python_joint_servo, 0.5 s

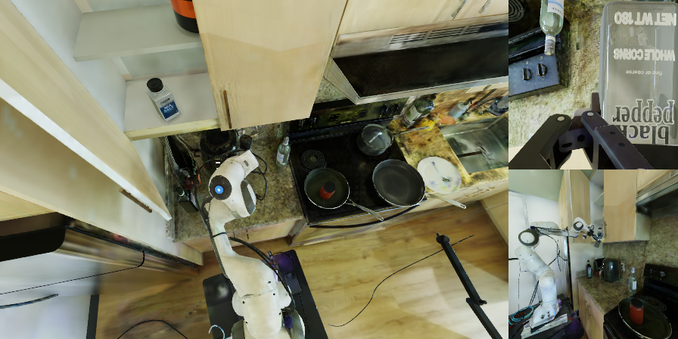R joints -8 -29 4 -113 -20 125 34, 530 -90 592, 61 -35 -71, 54 84 6, 55. Camera 54 12 1446, 42 -13 -90, -31 -95 0
arm.servo_j([-0.144, -0.503, 0.071, -1.969, -0.355, 2.182, 0.596])
arm.gripper.move(0.055)

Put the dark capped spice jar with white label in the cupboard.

arm.servo_j([-0.039, -0.461, 0.101, -1.759, -0.384, 2.310, 0.469])
arm.gripper.move(0.015)
